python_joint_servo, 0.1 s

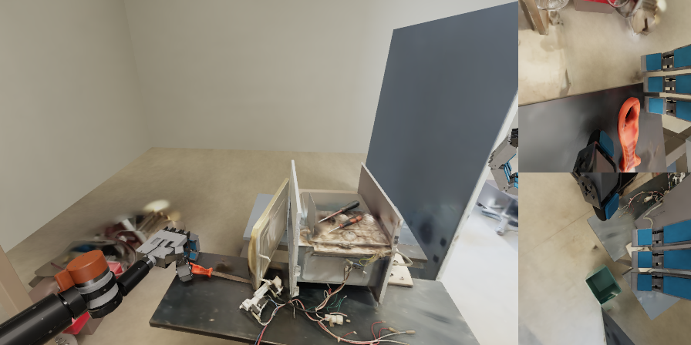R joints 10 45 133 7 18 88 -90, 593 -604 408, -21 -20 -96, -95 -20 25, 35, tips -99 -64 137, -100 -112 136, -73 -128 132, -46 -142 128. L joints -134 -74 -42 64 35 -16 104, 726 248 25, 1 -3 -100, 97 25 0, 67, tips -102 58 140, -115 141 143, -87 155 141, -55 162 136. Torso joints 500. Base. Camera 117 0 675, 90 1 -43, 1 -100 1
right.servo_j([0.167, 0.786, 2.324, 0.115, 0.309, 1.537, -1.572])
right.gripper.move(0.035)
right.move_thumb(-0.099, -0.064, 0.137)
right.move_index(-0.100, -0.112, 0.136)
right.move_middle(-0.073, -0.128, 0.132)
right.move_ring(-0.046, -0.142, 0.128)
left.servo_j([-2.343, -1.283, -0.726, 1.126, 0.608, -0.279, 1.811])
left.gripper.move(0.067)
left.move_thumb(-0.102, 0.058, 0.140)
left.move_index(-0.115, 0.141, 0.143)
left.move_middle(-0.087, 0.155, 0.141)
left.move_ring(-0.055, 0.162, 0.136)
torso.move(0.500)
base.move(0.000, 0.000, 0.000)

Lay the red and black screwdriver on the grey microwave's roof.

right.gripper.move(0.036)
right.move_thumb(-0.100, -0.064, 0.137)
right.move_index(-0.099, -0.111, 0.135)
right.move_middle(-0.073, -0.127, 0.132)
right.move_ring(-0.046, -0.141, 0.128)
left.servo_j([-2.333, -1.272, -0.720, 1.149, 0.605, -0.290, 1.811])
left.gripper.move(0.069)
left.move_index(-0.115, 0.140, 0.143)
left.move_middle(-0.086, 0.155, 0.141)
left.move_ring(-0.054, 0.162, 0.136)
